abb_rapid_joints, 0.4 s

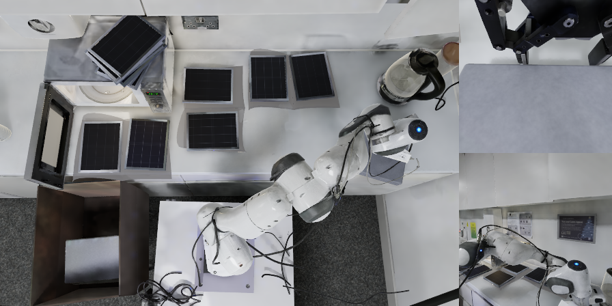R joints -56 43 -3 -78 17 132 -53, 447 -650 32, 27 -9 -96, -27 -96 1, 88. Camera -14 3 1410, 25 -1 -97, 3 -100 2
MoveAbsJ [-56.0,43.0,-2.6,-78.0,17.4,132.0,-53.0], vmax, fine, tool0;
g_MoveTo 87.6;

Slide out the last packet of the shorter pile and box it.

MoveAbsJ [-57.3,38.1,-3.0,-85.8,17.7,132.6,-55.2], vmax, fine, tool0;
